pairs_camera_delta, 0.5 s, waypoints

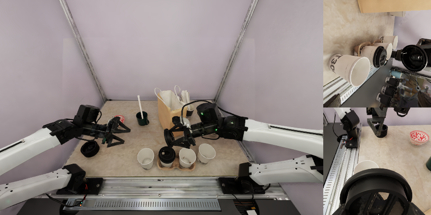R 54 135 493, -89 33 32, 3 -65 76, 71. L -183 142 524, 87 31 39, 48 -71 -51, 94. Camera 663, 0 -77 -64

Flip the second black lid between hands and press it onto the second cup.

R: position x=+33 y=+27 z=+8 rotation rx=-0.8 ry=+12.8 rz=-16.3 grip=-5 | L: position x=-72 y=+29 z=+12 rotation rx=-4.3 ry=-10.7 rz=+13.7 grip=+1
